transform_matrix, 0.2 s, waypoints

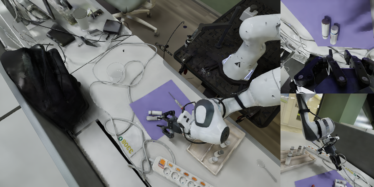R 571 -71 80, 25 -72 -65, 61 64 -47, 36. Camera 835 95 983, -29 -35 -89, -75 66 -1
matrix: -0.757 0.606 0.245 0.571 0.278 0.638 -0.718 -0.071 -0.592 -0.475 -0.652 0.080; gripper: 0.036

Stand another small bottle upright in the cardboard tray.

matrix: -0.772 0.586 0.248 0.576 0.255 0.642 -0.723 -0.084 -0.583 -0.495 -0.644 0.080
